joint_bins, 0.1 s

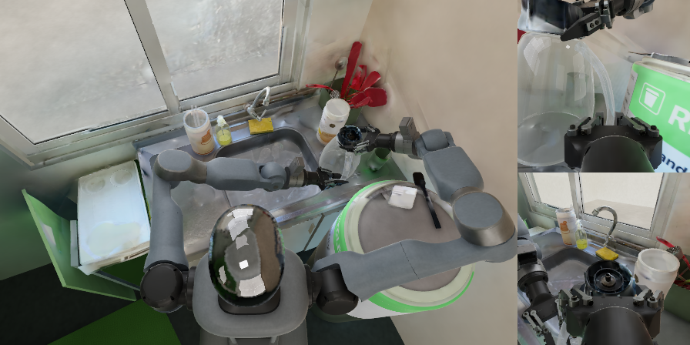R joints -80 -35 20 85 100 10 -58, 525 -351 205, 46 70 -54, 83 -56 -2, 90. L joints 153 83 -99 -88 -96 -5 5, 412 -363 89, 7 -96 -27, -98 -11 16, 20. Camera -103 -16 1119, 47 -1 -88, -2 -100 1

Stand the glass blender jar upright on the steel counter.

136 126 125 137 128 129 134 148 125 122 129 121 132 126 126 0
